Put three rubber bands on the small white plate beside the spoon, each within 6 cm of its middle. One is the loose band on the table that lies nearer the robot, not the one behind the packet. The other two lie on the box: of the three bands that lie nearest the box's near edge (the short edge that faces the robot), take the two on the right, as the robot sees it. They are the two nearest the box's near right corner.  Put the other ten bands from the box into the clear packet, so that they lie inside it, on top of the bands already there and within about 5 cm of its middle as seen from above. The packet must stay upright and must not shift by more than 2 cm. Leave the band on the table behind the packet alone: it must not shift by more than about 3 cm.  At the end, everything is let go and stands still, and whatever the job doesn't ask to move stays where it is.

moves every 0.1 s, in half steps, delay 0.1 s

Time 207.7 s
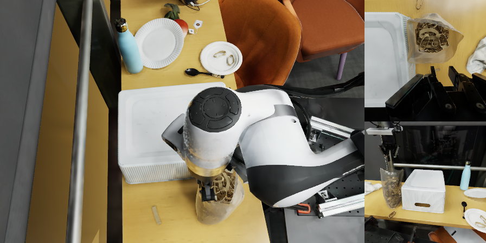C563 R511674300500600499510499401033e624574322

R493494501
R498496501
hold
R504500502
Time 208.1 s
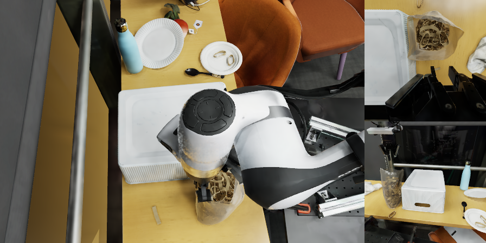C563 R509673300500600500510500401033e623575321

R506500501
R506500501
R506500501
R506500501
R506500501
R506500501
R506500501
R526500507498504501512
R548500516500506503512
R567498524500510503509
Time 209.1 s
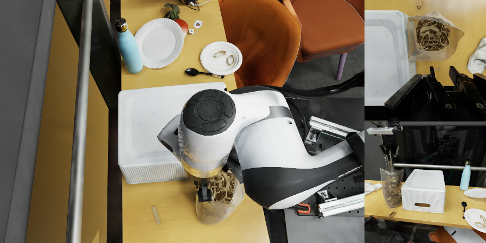C563 R511674300501600500510500400040e624574322

R577494526499512506500
R579492527498514507500
R582492527496514508500
R581496526496514508500
